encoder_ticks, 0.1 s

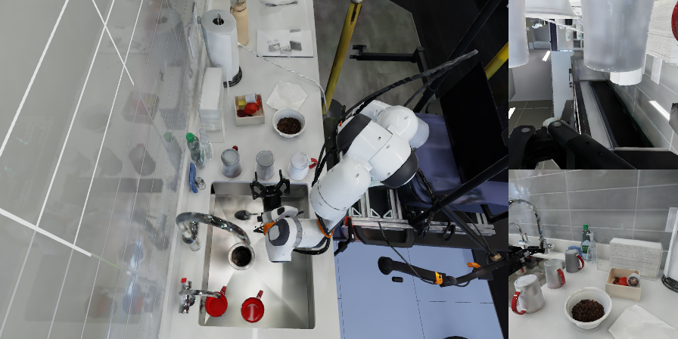R joints 65 40 -18 -119 -48 83 155, 401 108 141, 17 -99 0, 99 17 0, 88. Camera 419 673 1262, 3 -45 -89, -100 -7 0
2792,2503,1848,694,1506,2987,3817,88

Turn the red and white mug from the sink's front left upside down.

2792,2500,1847,694,1507,2987,3816,88
